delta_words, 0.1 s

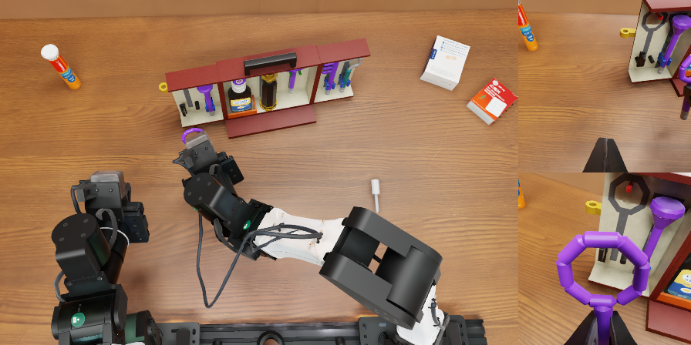R -114 796 318, -36 37 86, 89 -13 43, 10. L -231 722 214, -1 49 87, 100 -2 2, 0. Camera 919, 0 95 32, 100 0 0

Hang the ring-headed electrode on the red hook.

R left 10 up 15 away 41 tipaway 8 cw 8 tipleft 9 close 10 L right 0
